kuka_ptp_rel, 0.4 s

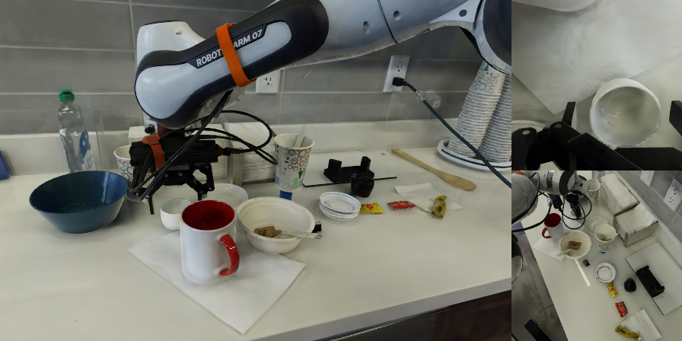R joints 14 56 8 -63 -9 118 51, 725 247 40, -3 -1 -100, 46 89 -2, 88. Camera 219 495 407, 67 -60 -44, -64 -76 7

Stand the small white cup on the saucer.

PTP_REL {A1 0.00, A2 0.04, A3 -0.05, A4 -0.17, A5 0.04, A6 0.35, A7 0.23}
GRIP(48.6)
